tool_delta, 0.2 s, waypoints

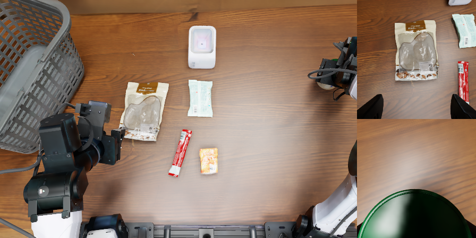R 427 841 439, 19 84 51, 95 -1 -32, 68. L -201 672 210, 16 75 64, 98 -4 -19, 59. Camera 915, -5 94 33, 100 5 0

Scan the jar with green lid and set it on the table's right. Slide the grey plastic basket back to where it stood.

R483497508502497498494 L498491500506498500501
